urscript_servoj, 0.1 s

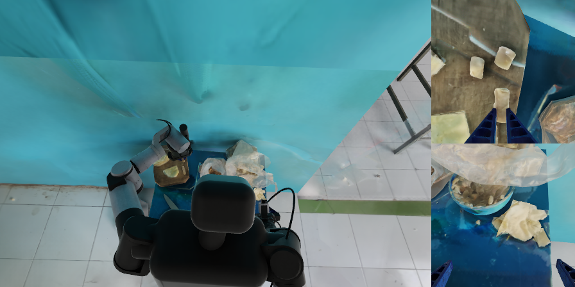R joints 47 -20 14 -143 -7 30 -88, 251 -215 89, 82 12 -56, 14 -99 -1, 103. L joints -66 43 -53 -73 63 79 25, 493 177 89, 21 0 -98, 37 -92 8, 12. Camera -134 -2 1277, 53 1 -85, 5 -100 3
servoj([0.8210, -0.3511, 0.2439, -2.4941, -0.1155, 0.5318, -1.5315]) # right
rq_move(0) # right
servoj([-1.1566, 0.7541, -0.9309, -1.2736, 1.0964, 1.3807, 0.4400]) # left
rq_move(225) # left

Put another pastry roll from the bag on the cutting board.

servoj([-1.1446, 0.7383, -0.9404, -1.2500, 1.0850, 1.3586, 0.4466]) # left
rq_move(231) # left
